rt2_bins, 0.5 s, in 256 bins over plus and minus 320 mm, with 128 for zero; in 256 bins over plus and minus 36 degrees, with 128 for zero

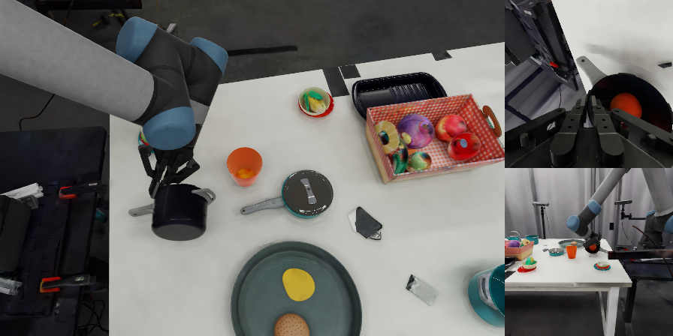R 380 55 102, -44 -72 -54, 82 -7 -57, 6. Camera 553 -218 708, 3 45 -89, 100 -7 0

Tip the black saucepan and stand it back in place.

0 128 130 127 107 128 128 255
